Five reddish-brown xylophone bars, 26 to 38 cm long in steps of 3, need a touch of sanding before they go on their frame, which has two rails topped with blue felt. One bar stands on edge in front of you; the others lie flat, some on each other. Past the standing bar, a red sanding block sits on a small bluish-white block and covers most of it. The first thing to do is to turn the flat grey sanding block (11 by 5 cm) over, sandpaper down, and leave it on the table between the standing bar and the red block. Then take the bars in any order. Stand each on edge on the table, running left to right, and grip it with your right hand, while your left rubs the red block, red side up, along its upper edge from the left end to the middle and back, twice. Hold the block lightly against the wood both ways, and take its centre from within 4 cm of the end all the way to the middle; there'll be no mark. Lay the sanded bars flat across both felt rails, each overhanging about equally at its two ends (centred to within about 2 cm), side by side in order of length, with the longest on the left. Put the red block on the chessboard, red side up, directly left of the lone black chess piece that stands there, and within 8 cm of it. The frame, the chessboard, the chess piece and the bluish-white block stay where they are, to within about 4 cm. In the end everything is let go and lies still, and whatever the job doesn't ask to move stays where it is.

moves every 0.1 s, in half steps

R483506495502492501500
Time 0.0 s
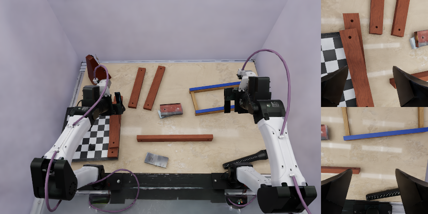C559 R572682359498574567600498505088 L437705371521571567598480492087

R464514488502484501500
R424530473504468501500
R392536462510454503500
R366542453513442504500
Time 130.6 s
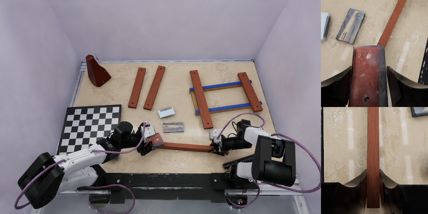C559 R549735327418556508509499600020 L484723334581549532536501407062

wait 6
L509490511503504497490
L516482523505506497490
R499500496489502501490 L533472561507508496490
R498500491481502501490 L548464590508510494490
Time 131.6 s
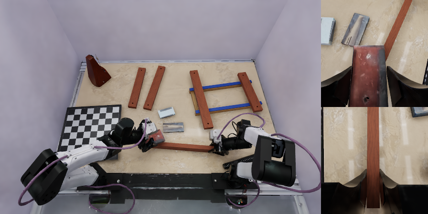C559 R549735327417556508509499600020 L486721340581549532536502407062

R498498491460502503490 L559474618510512492490
R500494492441502504490 L565482632513512489490
R500492494424502506490 L569498635513514489490
R499490496418500504490 L569506635511512491490
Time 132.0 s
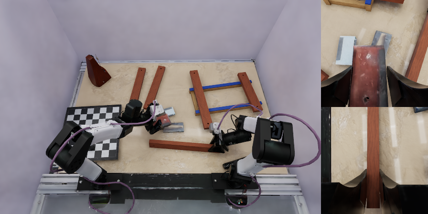C559 R549735329415553495509523597020 L495721362582548533535504407062

R501490498423500502490 L564510628508512492490
R502492501429498501490 L560510620508510492490
R503494503448498500490 L544518587504510493490
R505498505463498498490 L532530557499508496490
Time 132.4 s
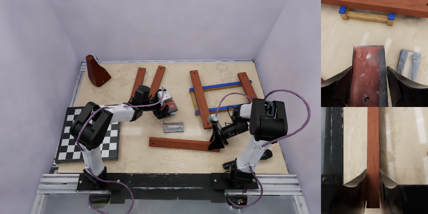C559 R549734331414546479508553585020 L503724382583545534535507406062

R503500505485498496514 L517530519496508499490
R504500507499496496505 L511526499496508499490
R506500510514496494518 L507514491497508497490
R505496514523498492509 L505508489497508497490
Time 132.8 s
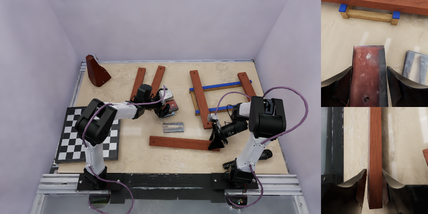C559 R549735332414545478507554584028 L504727384583546533534506406062

R505492514533498493526 L505508491497508497490
R506490516539498492518 L505508491497506497490
R503484513537500494529 L504508493497506497490
R501484511533502494518 L504510493497506497490
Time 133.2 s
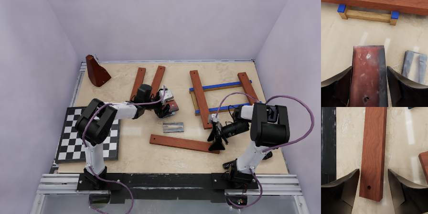C559 R549734333415551486508540591058 L504727383583546532533506406062

R490466512524508490522 L504508493
R481450517516512488510 L503504497
R453438537520520474505 L502498499
R430436549520528464500 L502496501
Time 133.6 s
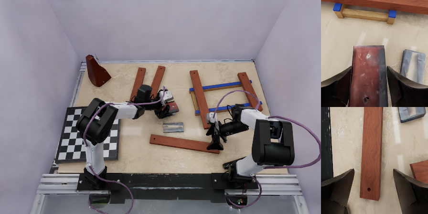C559 R544727336419559496511522597079 L504728382584545529531504405062

R405452553532532451500
R392468561541542443500
R391494551541538441493
R397506548541536443493
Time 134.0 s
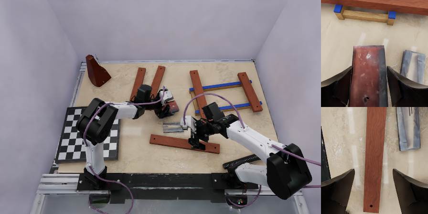C559 R525723334437578505509501600075 L505728383585545529531504405062

R423512545531528457495
R436506545523520469500
R460496549517518484500
R476494543514516494500
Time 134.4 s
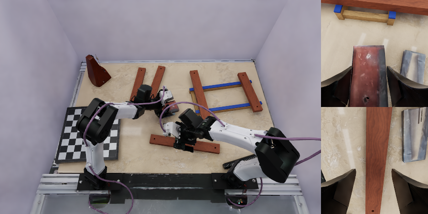C559 R518729335455589509510495599073 L505728383585545529531504405062

R483486539513514499500
R484480535513514504500
R483478533513512506500
R481476532513510506500
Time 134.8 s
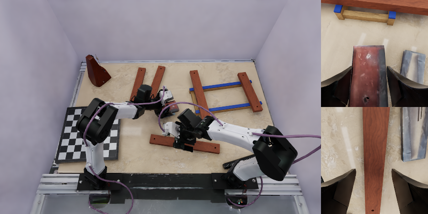C559 R519730335457590510512494599073 L505728383585545529531504405062

R481476532512510508500
R479476532512510508500
R480478528511508507500
R483482522509506507500
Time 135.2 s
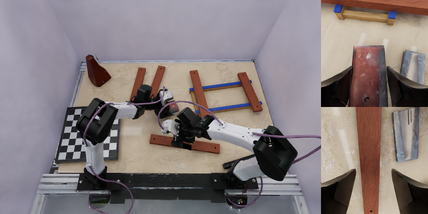C559 R517728338455588515515490598073 L505728383585545529531504405062

R492490512505504504500
R499498504
hold
hold
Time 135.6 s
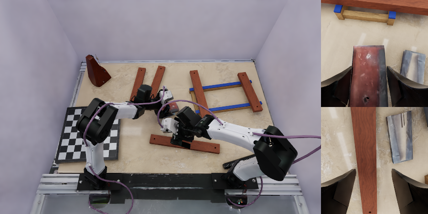C559 R516727340455587518517489598073 L505728383585545529531504405062

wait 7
R504508495497498497500 L498504499
R504514493495498495500 L499508498
R510534488491498489500 L495518495497500503490
R515554481484498483500 L493528494495500503490
R520566479481498480500 L492540492491500504490
R521566477481498480500 L491550489488500505490
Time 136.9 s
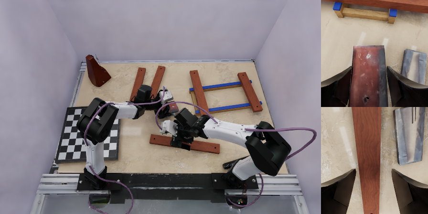C559 R517733338460591512516494599073 L504730383584546529531503405062

R517550482485498486500 L491544487491500504490
R514536485489498489500 L495534488493500502490
R511522489493498494500 L497520489496502501525
R509514490495498496500 L498514491496502501525
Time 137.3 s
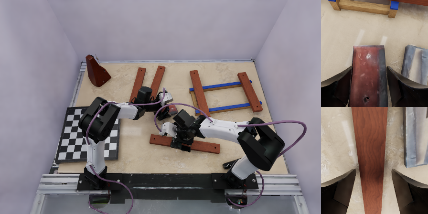C559 R518737337464593509516497599073 L503733382583548528531501405062

R507512491 L498514491496502501524
R507512491 L498516491
R507512491 L500502494498502499500
R507512491 L501490496501502498500
R507512491 L497460503505496495500
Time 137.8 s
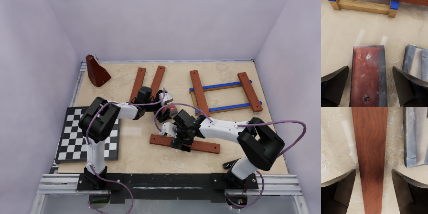C559 R518737337465593508516497599073 L503733382583548528531501405086

R507510491 L494432513508490494500
R507508491497500497494 L480414536502472499500
R506506493499500498494 L467400559497454503500
R505504495499500498460 L449410586485434510493
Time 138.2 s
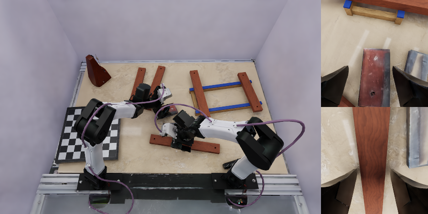C559 R519738336465594507516498599068 L502727385581547535538503408086

R503502497498500499460 L437422607475420516493
R501500498500500500460 L429442615470412517491
R500500500500500500460 L423460614469408516500
R500500500500500500460 L423504607466408518500
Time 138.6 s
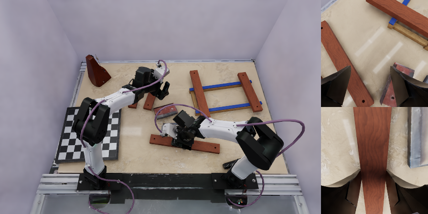C559 R519738336466594507515498599046 L495711407559552561571501430077

R500500500500500500460 L420548602460408518500
R511486491495500495490 L424574593460414516500
R520472481492500492490 L428574588465418515500
R524434480491498489490 L447556571474438511500
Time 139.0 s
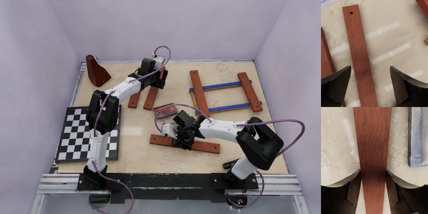C559 R520738335467594506515499599046 L487720424531566569592499460077

R528396483491498489490 L468540557483456508500
R527360516495504495490 L478526527488474505500
R525340551503508503490 L485520508491484504500
R540352594510522509490 L487510496493488502500
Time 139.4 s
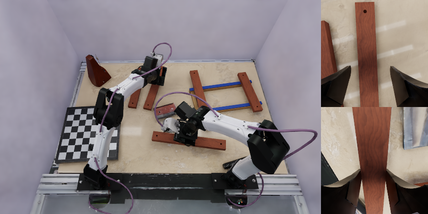C559 R523725335471596501516503599046 L485726430522570568596499471077

R563372619510532509490 L490500497497490503500
R582408633509542507490 L492496500498492501500
R587432642507548504490 L492496500498492501500
R587458644505556504490 L494496500498492501500
